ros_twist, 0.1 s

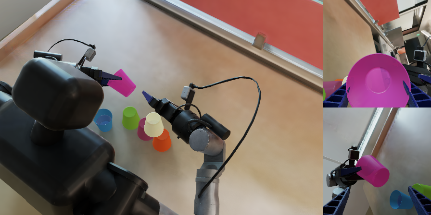R 377 -37 294, 32 93 -21, 43 -34 -83, 90. L 379 115 262, 56 -81 -14, -21 -31 93, 76. Camera -126 -432 1300, 42 29 -86, 57 -82 0

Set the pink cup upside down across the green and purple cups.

right_twist: {linear: {x: 0.021, y: 0.047, z: 0.034}, angular: {x: 0.42, y: 0.24, z: -0.17}}
right_gripper: {position: 0.090}
left_twist: {linear: {x: 0.018, y: -0.080, z: 0.072}, angular: {x: -0.54, y: 0.03, z: 0.03}}
left_gripper: {position: 0.070}
